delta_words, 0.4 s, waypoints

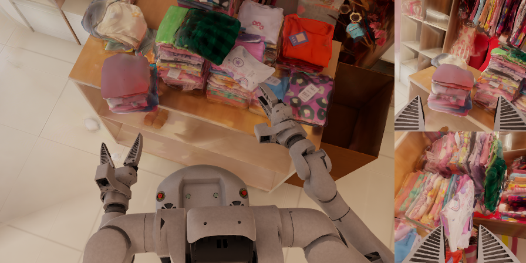R 226 1053 525, -28 41 87, -12 -91 39, 53. L -243 1049 347, -7 34 94, 95 -27 17, 119. Camera 1365, 0 94 34, 100 0 0

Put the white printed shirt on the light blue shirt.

R left 2 down 41 away 1 tipaway 14 tipleft 4 close 1
